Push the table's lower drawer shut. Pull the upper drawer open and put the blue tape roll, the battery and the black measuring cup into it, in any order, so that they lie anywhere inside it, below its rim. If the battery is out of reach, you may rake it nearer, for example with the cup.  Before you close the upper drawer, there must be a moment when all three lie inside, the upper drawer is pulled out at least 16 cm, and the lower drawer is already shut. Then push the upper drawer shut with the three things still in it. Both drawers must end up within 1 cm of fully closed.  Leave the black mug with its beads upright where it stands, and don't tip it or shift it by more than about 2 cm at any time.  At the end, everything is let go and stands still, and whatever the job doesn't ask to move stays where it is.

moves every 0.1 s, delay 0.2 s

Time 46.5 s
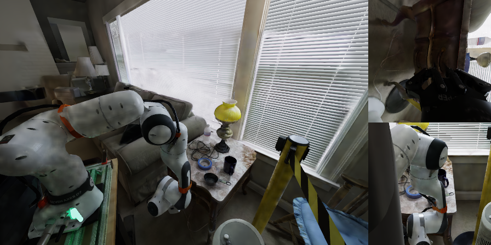C527 R504703411544551574538415537026e475551362

R498512509500499503500
R499513509500499503500
R500514510500499503500
R498515508
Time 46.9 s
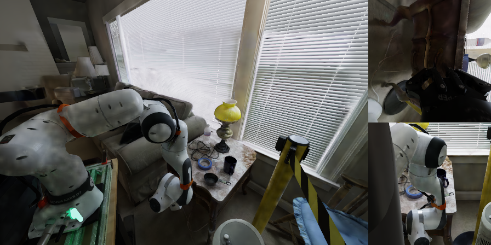C527 R505703414543552574538415537026e475550363

R497516508
R499516510
R501516512
R501515512
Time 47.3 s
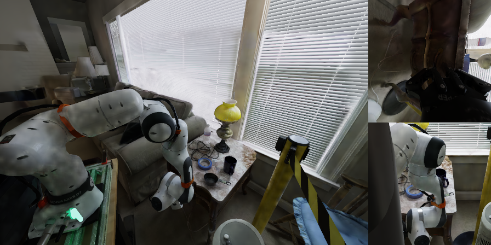C527 R506703415542553574538416538026e474550364

R502514513
R503513514
R503512514
R503511514
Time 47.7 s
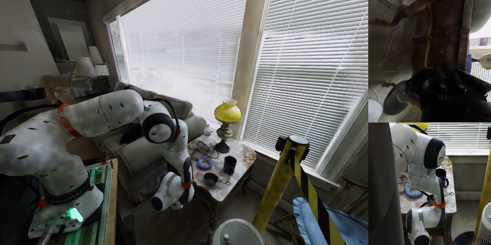C527 R506704415542554573539416539026e474551364

R503510514
R503510514
R503510514502500501474
R503510514502500501474
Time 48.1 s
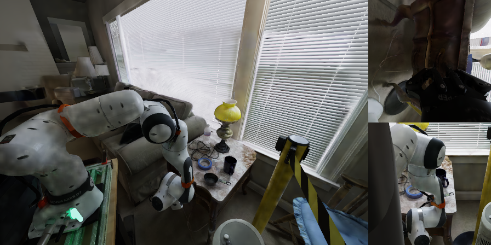C527 R506705415542554573539417539026e474551364

R503510514502499501477
R502508513503499500487
R503503513503499499494
R503503512503499500494e498508504
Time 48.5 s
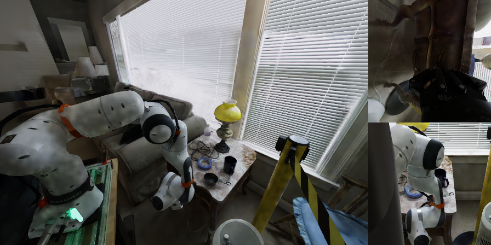C527 R506706416542555573540417539006e474552365

R503503512503499500494
R503503512
R503503512
R503503512
R503503512
R503503512
R503503512
R503503512
R503503512
R503503512
R503503512
R503503512
R503503512
R496502504
R489501495
R479500484502499501494
R469500472
R468500472501499502494
R460500463499499503494
R453500457497499505494
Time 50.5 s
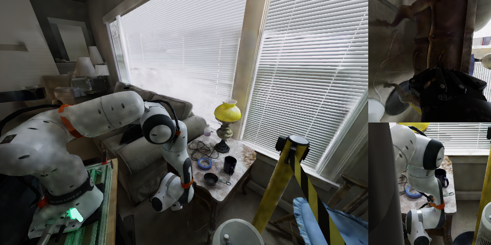C527 R505706415542554573540417538006e474552365

R453499456496499506494
R447500451494499508494
R444500448493499509494
R445500449493498509494
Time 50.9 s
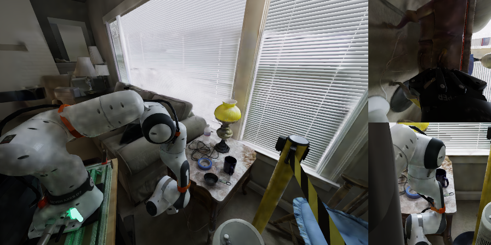C527 R499706409541555572541418539006e474551364

R443500447492498509494
R442500446492499510494
R444500448492499510494
R444500448492499510494
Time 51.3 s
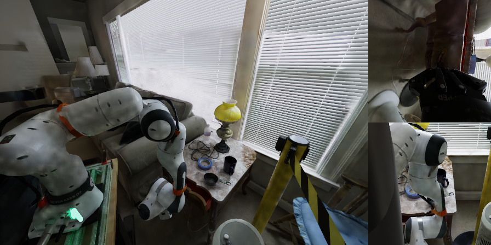C527 R490706400538561570546422543006e475548362

R445500450492499510494
R448500452493499509494
R456500460494499508494
R460500463494499507494
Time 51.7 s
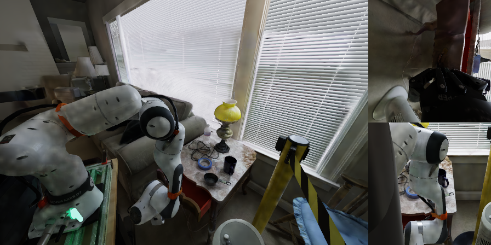C527 R480707391534567566550427547006e475546361

R464500467495499507494
R465500468495499507494
R466500469495499506494
R468500471495499506494
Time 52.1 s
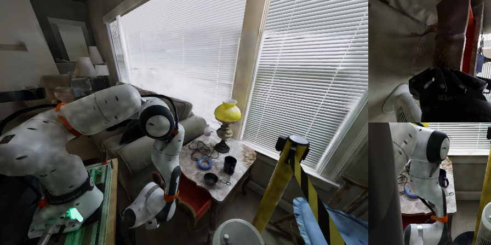C527 R474707386532570564552430549006e475545361

R469500472496499506494
R470500473496499506494
R470500473496499506494
R472500474496499506494
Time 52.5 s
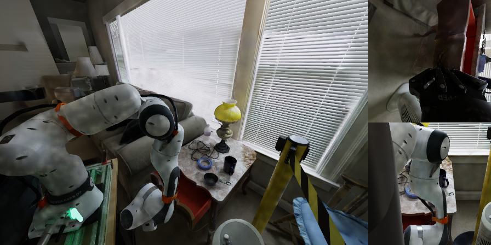C527 R471707383531571563554432550006e475545360

R473500475496499505494
R475500477496499505494
R476500478496499505494
R477500479497499505494
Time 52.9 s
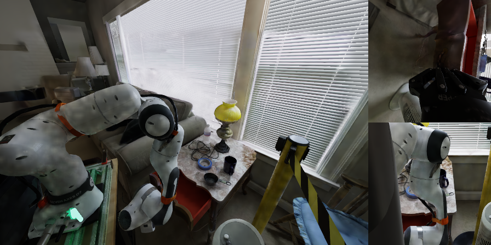C527 R470707381530572562555433551006e475545360

R478500480497499504494
R478500480497499504494
R478500480497499504494
R478500480497499504494
R478500480497499504494
R489500490497499504514
R500500499497499504514
R498494495497499504515
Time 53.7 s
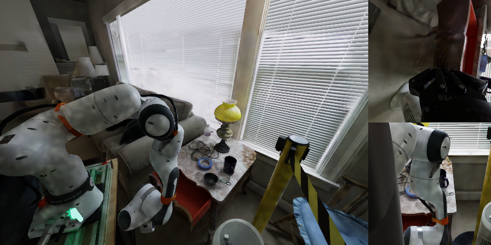C527 R469707381530572562555434551006e475545360

R496486492499499503506
R491468486499497505506
R487452481499495508500
R487436483498490513506
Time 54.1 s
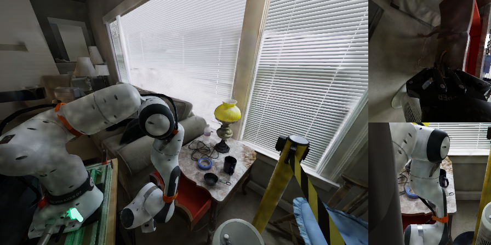C527 R470708381528575560556436554022e475543360

R488425487497487517500
R494421496496484519506
R498422503495482519500
R504434511494482515510
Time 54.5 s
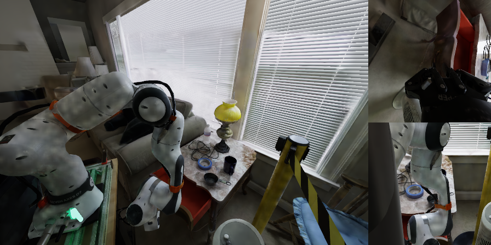C527 R469696378512578561557444560029e472530359

R508448517493482512505
R507461518493483510500
R510473519493484508505
R515482518493485505506
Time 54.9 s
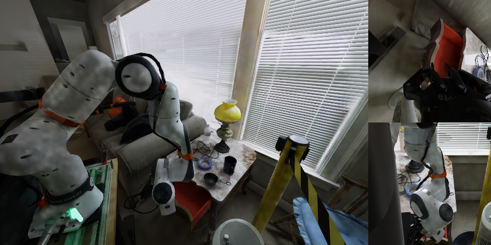C527 R477678384491581557551454573038e464512361

R519487517493485504500
R512492508494489503500
R514493507493489503505
R516493507493488503505
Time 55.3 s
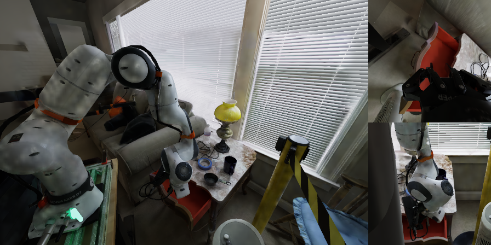C527 R485672393480584550540460582044e459508367

R521493509492486503500
R515496506494489503500
R515498508494488502500
R515501507494487502500
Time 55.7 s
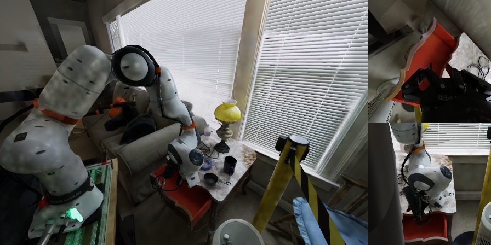C527 R494669400476587543530465589049e457508371

R520502508493485502500
R513504503494488503500
R515506503493487502506
R518507503493485501506
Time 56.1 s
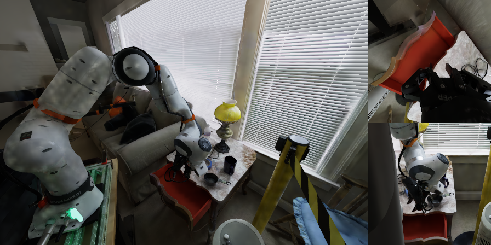C527 R503666407475590536517468593049e455510376

R520507503492485500500
R525508505492484498500
R527509505491482496500
R522510501492484497500
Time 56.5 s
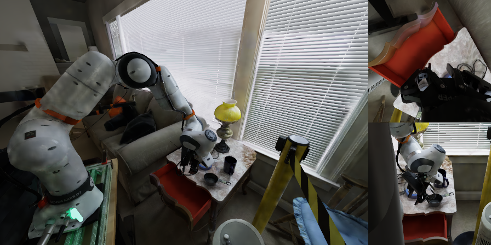C527 R512665414475593528503472596055e455513380

R523511500491484496500
R526512500490483495500
R522512495491485496500
R526512497491485495500
